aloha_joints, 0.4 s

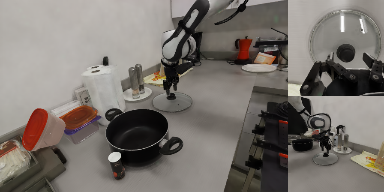R joints -3 36 -5 -105 2 140 -7, 636 -83 67, -3 0 -100, 1 100 0, 75. Camera 254 591 437, 60 -67 -44, -77 -62 -12
[-0.059, 0.632, -0.079, -1.826, 0.037, 2.441, -0.116, 0.89]

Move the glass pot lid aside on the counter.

[-0.068, 0.663, -0.072, -1.826, 0.045, 2.500, -0.134, 0.82]
